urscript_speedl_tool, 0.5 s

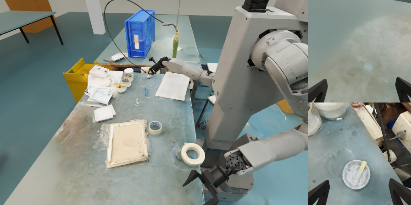R -26 743 1282, -61 69 40, 54 -1 84, 81. L 152 670 198, -82 38 -43, -46 1 89, 90. Camera 819, 0 67 75, 100 0 0

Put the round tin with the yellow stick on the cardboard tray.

speedl(in_tool([0.000, -0.002, 0.000, 0.00, 0.00, 0.00]), a=5) # right
rq_move(25) # right
speedl(in_tool([-0.002, -0.001, -0.002, 0.00, 0.00, 0.00]), a=5) # left
rq_move(2) # left
